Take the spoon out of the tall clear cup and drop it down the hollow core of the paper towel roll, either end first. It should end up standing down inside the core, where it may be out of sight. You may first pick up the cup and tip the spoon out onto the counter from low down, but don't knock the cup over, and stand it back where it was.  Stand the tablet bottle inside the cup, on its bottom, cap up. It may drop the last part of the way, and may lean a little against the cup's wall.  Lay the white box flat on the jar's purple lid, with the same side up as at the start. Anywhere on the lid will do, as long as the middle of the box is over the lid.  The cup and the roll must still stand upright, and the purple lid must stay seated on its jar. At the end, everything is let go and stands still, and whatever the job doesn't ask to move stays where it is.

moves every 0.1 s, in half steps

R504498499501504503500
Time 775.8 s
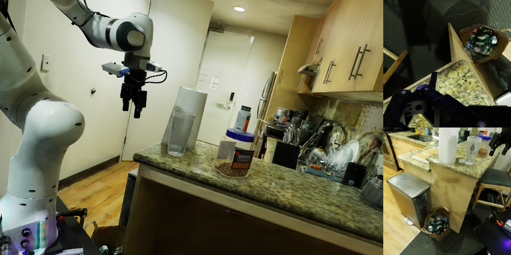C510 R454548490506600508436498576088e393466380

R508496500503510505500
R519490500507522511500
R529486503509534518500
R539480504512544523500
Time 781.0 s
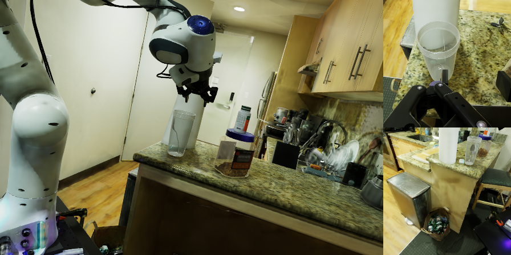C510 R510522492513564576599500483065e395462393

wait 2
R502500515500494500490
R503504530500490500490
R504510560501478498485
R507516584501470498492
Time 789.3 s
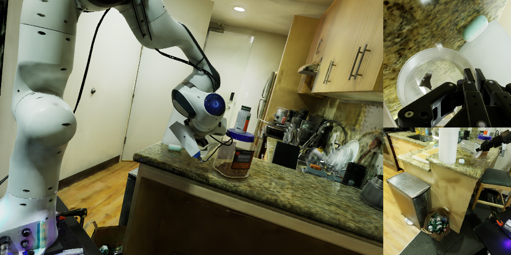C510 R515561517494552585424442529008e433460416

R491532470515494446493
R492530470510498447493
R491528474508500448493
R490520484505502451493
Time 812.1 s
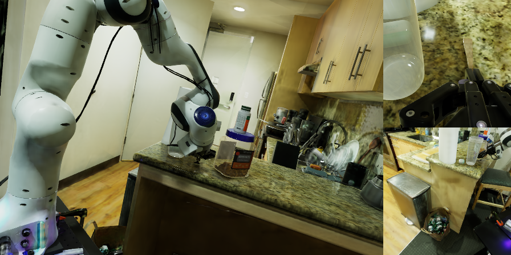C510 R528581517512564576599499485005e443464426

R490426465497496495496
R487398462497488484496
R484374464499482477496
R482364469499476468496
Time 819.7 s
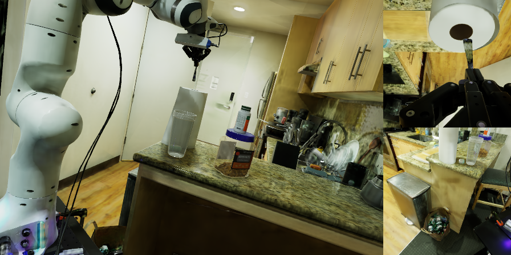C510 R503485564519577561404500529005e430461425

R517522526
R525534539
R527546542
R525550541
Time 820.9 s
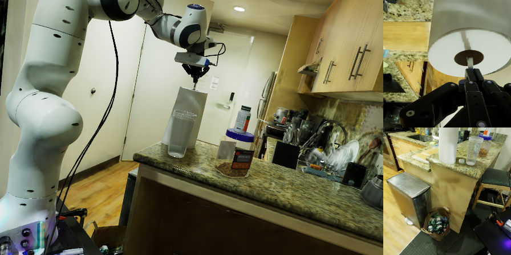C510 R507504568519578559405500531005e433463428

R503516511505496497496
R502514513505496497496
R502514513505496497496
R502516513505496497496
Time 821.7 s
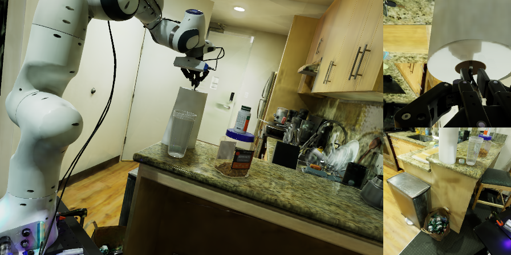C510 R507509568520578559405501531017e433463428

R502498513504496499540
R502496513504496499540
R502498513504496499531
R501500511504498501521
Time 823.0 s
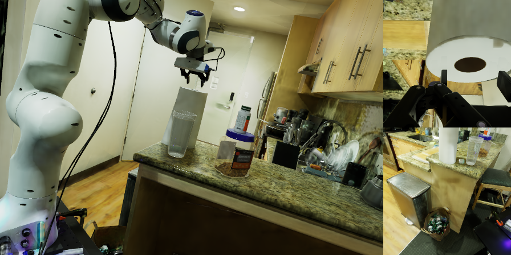C510 R507508570519577561404500529067e433463429

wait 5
R504492489497502501500
R508484480495506503500
R524476455492510506500
R538474432487516507500
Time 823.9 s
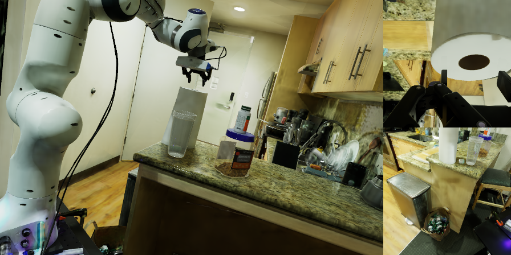C510 R509506568519578560405500530067e434463429

R540474426487516507500
R545482418486518506500
R546488412484518505500
R552496407483520507500
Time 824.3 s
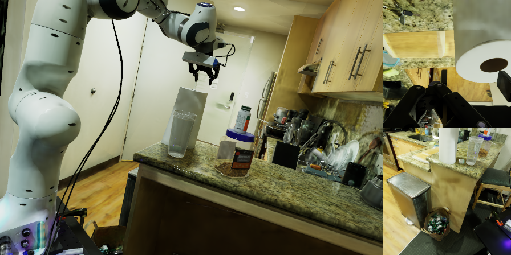C510 R517504558520581555407498536067e434462427

R538498426486516504500
R538500424486518504500
R541502421486518506500
R547502410483520507500
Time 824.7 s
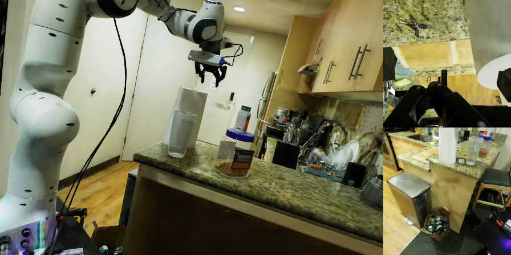C510 R524504549520584550409497542067e434462425

R538498426486516504500
R540498425486518504500
R540500420486518506500
R547500410484520505500
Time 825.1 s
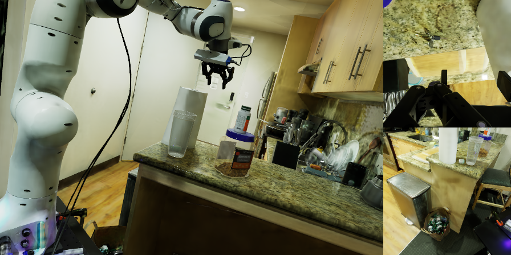C510 R531504540521587545412497547067e435462424

R537500428486518504500
R538500424486518504505
R541502423486520506505
R548502412483522507500
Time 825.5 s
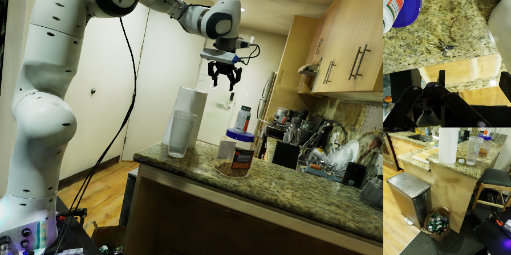C510 R536505532521589540414497552072e436462423

R539500428486518506500
R543502430486518506500
R548506427486520506500
R556508421483522507500
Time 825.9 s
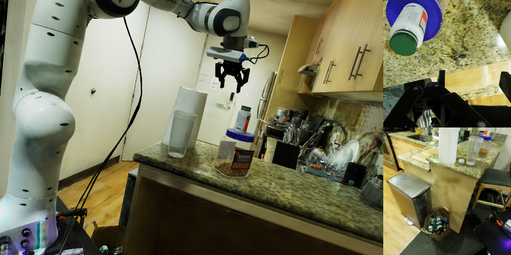C510 R543505522520592535418497557071e438462422

R546506435486520506500
R542506440486518504500
R538506445486518504500
R536504446486518504500
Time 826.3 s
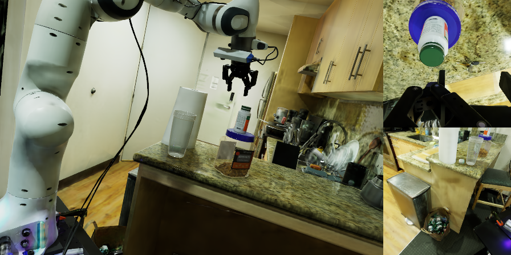C510 R550506512520594529422497563071e441463423

R533504449488516505500
R529502455489514503500
R523502461489514503500
R519502466489512501500
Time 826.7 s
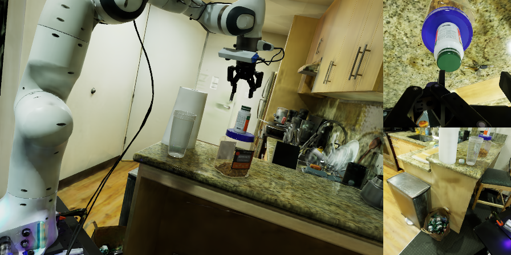C510 R553507508519595526424497565071e443464423

R516500469491512501500
R516500469491512501500
R516500467491512501500
R517502466491512501500
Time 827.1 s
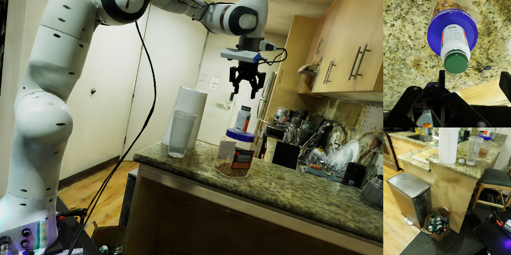C510 R555507506519595524426498567071e445464424

R513502471491510501500
R508500475491510501500
R504498480492508500500
R503498482492508500500
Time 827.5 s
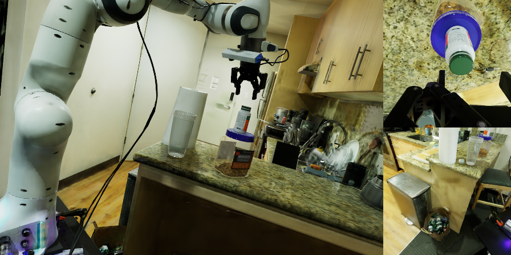C510 R556507504518595523426498567071e445465424

R503498482492508500500
R503498484494508500500
R502498488494508500500
R500500492496504501500
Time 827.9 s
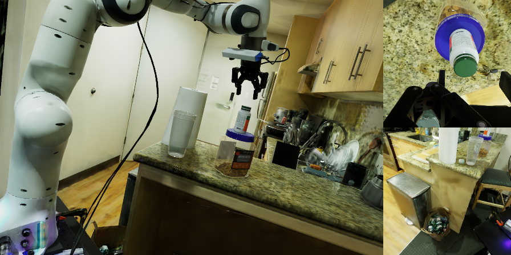C510 R557507502519596520428499570071e445465424

hold
hold
hold
hold
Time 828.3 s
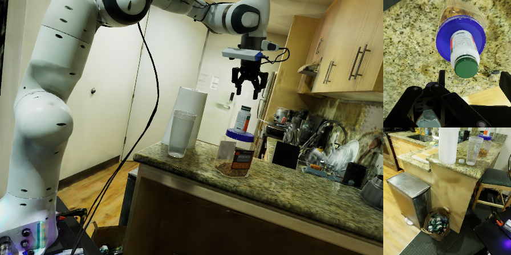C510 R557507502519596519429500570071e446465424

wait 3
R503504503
R506510506
R513522510501502498500
R517532514
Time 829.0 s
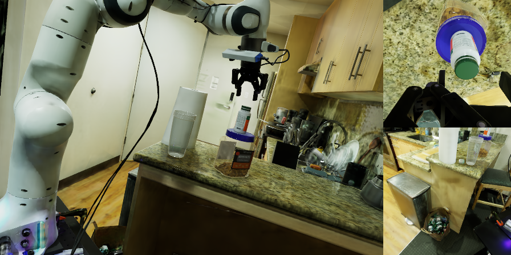C510 R557509503518597519429500570071e446465425

R517528512
R517528512
R514526509
R512526508
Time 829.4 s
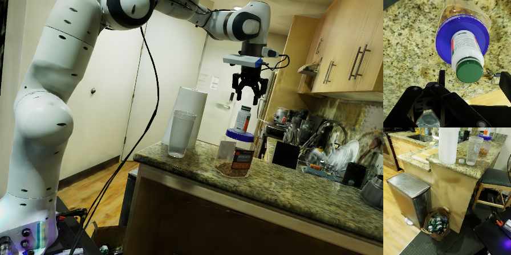C510 R559512504518597518429500570071e448466426

R508520507
R507520504
R503520503
R504522501
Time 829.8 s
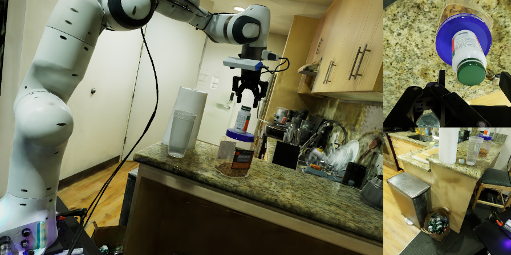C510 R559515504518597518429500570071e448467427

R502518501
R502518501
R502516501
R500512500
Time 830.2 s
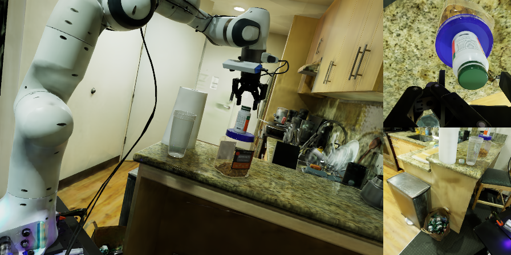C510 R560517504518597518429500571071e448467427

R500508500
R500506500503500497460
R500504500503500497460
R500504500503500497460
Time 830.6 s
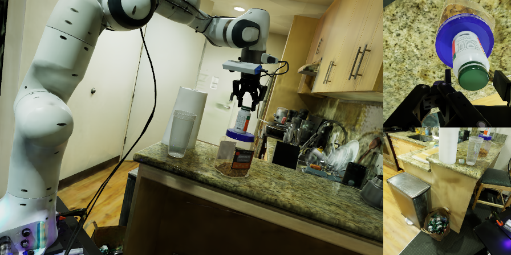C510 R560518504518597518429500571058e448467427

R498504499503500497460
R496502499503500499460
R492498498503500499462
R492498498502500501463
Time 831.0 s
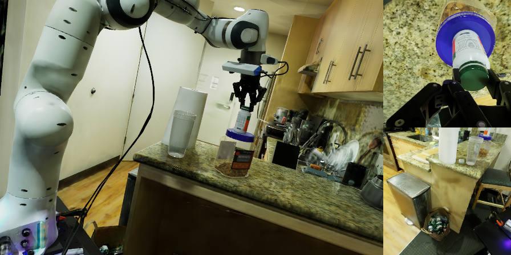C510 R560518504520596519429500571038e447466426

R494498498502500501463
hold
hold
hold
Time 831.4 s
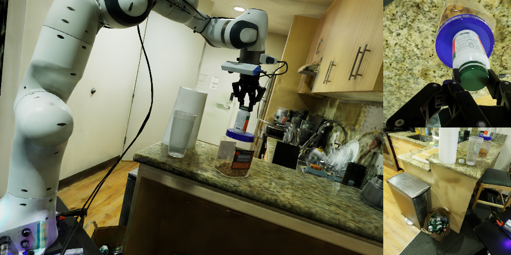C510 R559518504520596519429500571038e447466425

R501498504
R501498504
R501498504
R501498504
R501498504
R501500503
R503500503
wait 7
R502488501
R502476501
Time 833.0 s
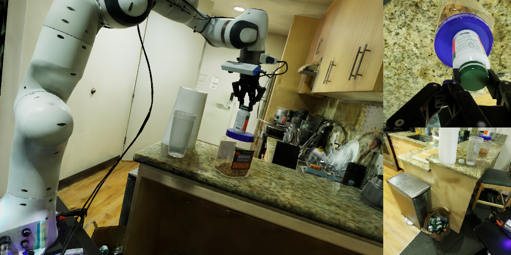C510 R560518505520596520429500571038e447466425

R488452505
R472434508
R443438514
R421446519
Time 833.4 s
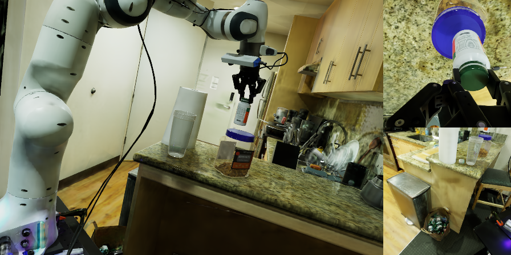C510 R558511506521595522429500570038e446465425

R411458518494502505490
R402470518495502503490
R398480512493502502490
R398488506491502501490
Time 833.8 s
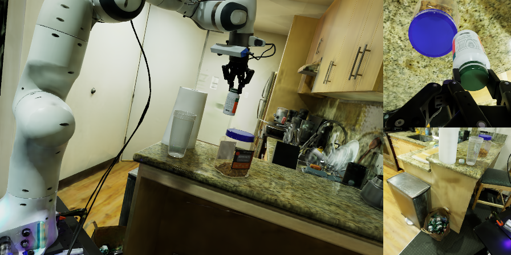C510 R545504514519595524428497569038e441463424

R393494502491504501490
R391498500492504500490
R393500500490504499490
R394504498490504499490
